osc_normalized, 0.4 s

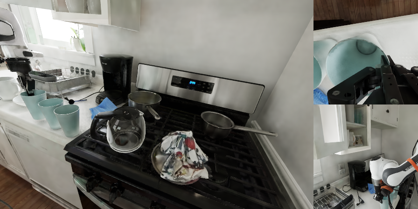R 365 211 124, -3 -15 -99, 0 99 -15, 3. Camera 149 -575 423, 81 40 -44, 49 -87 11

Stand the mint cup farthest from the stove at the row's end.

[-0.002, 0.005, -0.076, 0.002, -0.004, 0.001, 1.00]
